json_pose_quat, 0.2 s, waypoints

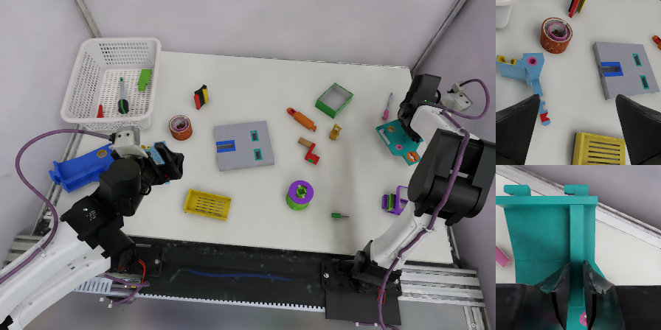R 414 -492 85, 33 -68 -66, -90 -43 -2, 14. L 235 216 150, 94 -10 -32, 2 -94 35, 85. Camera -122 -14 829, 46 2 -89, 7 -100 1
{"right": {"position": [0.414, -0.492, 0.085], "rotation": [0.216, 0.767, -0.489, 0.354], "gripper": 0.014}, "left": {"position": [0.235, 0.216, 0.150], "rotation": [0.140, 0.806, 0.112, 0.565], "gripper": 0.085}}

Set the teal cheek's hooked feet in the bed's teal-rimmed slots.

{"right": {"position": [0.410, -0.493, 0.079], "rotation": [0.224, 0.767, -0.490, 0.350], "gripper": 0.000}}
